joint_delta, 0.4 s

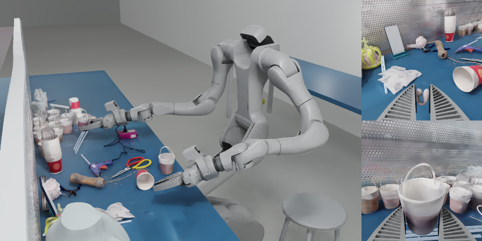R joints -82 -10 7 -94 15 -21 -23, 443 -478 96, 86 -45 -24, -47 -89 1, 66. L joints 103 39 -13 -113 -23 26 -34, 316 261 87, 77 -48 -43, -56 -82 -9, 26. Base. Camera 773 1458 818, -39 -85 -34, -91 42 0

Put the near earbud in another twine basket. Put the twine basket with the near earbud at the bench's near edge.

R426471474451494562566497 L519525494434515519504497 B500500500
